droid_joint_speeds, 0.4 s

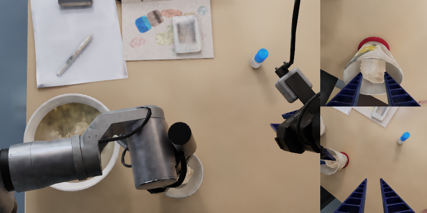R joints -21 -70 6 -120 -80 83 -86, 350 -269 212, 25 32 -91, 57 -81 -13, 29. L joints -70 22 -72 -89 72 77 -42, 266 -71 82, -10 -14 -98, 77 -64 1, 45. Camera 250 -37 1031, 17 -1 -99, -5 -100 0

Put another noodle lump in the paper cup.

[0.00, 0.00, 0.00, 0.00, 0.00, 0.00, 0.00, 0.71, 0.01, -0.01, -0.01, 0.02, -0.01, -0.02, 0.01, 0.67]
